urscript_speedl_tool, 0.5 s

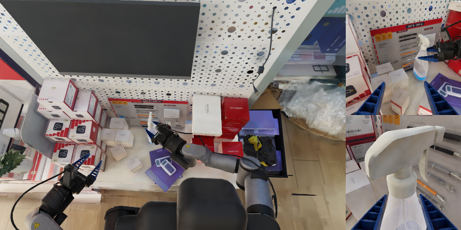R -121 1036 393, -73 29 62, 65 0 76, 50. L -336 880 183, 46 26 85, 88 -1 -47, 59. Camera 1200, 0 91 41, 100 0 0

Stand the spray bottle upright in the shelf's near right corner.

speedl(in_tool([0.011, -0.001, -0.007, 0.00, 0.00, 0.00]), a=5) # right
rq_move(233) # right
speedl(in_tool([0.000, 0.000, 0.000, 0.00, 0.00, 0.00]), a=5) # left
rq_move(103) # left
